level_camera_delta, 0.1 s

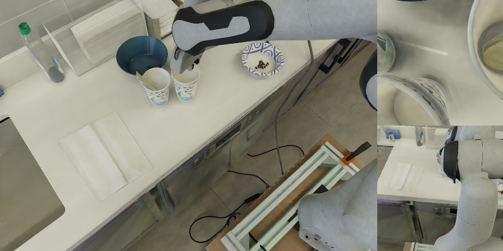R 19 650 540, -8 99 -12, 57 14 81, 21. Camera 780, 1 89 45, 100 -1 0

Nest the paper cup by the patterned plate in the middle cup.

R497485493504500497501
